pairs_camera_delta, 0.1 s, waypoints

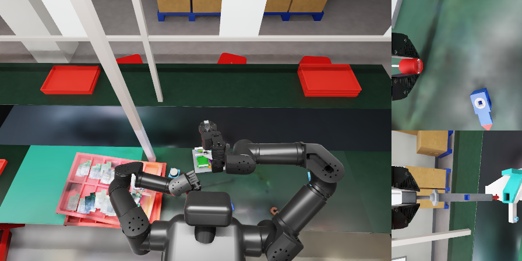R 51 -28 1019, -10 -48 87, -99 12 -5, 20. L -39 344 1290, -10 32 94, -88 41 -23, 24. Camera 1319, -2 -53 -85

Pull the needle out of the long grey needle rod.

R: position x=+0 y=+0 z=-1 rotation rx=+0.0 ry=-0.2 rz=-0.2 grip=-20 | L: position x=+0 y=+7 z=+7 rotation rx=-0.3 ry=+0.0 rz=+0.2 grip=-24
